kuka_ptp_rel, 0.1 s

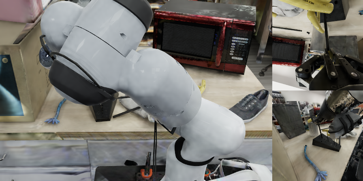R joints -43 -43 86 -143 -38 161 97, 479 297 169, 81 -29 -52, 28 96 -10, 13. Camera -546 159 687, 85 -3 -53, -3 -100 0

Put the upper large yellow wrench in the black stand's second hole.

PTP_REL {A1 0.37, A2 -0.75, A3 -0.49, A4 -0.99, A5 -0.05, A6 1.41, A7 1.08}
GRIP(0.3)
